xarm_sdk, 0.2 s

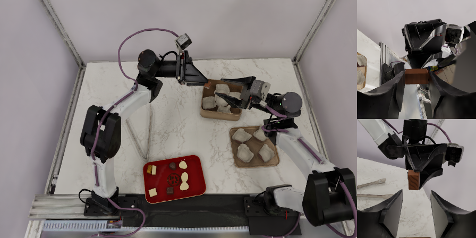R 305 -105 353, 28 93 24, 79 -36 49, 43. L 338 -51 352, -15 -98 14, -44 19 88, 35. Camera -160 11 969, 49 3 -87, 1 -100 -3
right.set_servo_cartesian([305.4, -104.9, 353.2, 63.7, -57.1, -174.1])
right.set_gripper_position(419)
left.set_servo_cartesian([338.1, -50.7, 351.5, 81.1, -27.4, -4.8])
left.set_gripper_position(344)

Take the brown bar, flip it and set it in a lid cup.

right.set_servo_cartesian([304.2, -104.8, 355.1, 63.9, -56.5, -174.2])
right.set_gripper_position(430)
left.set_servo_cartesian([342.7, -45.6, 356.0, 78.9, -28.0, -2.3])
left.set_gripper_position(282)
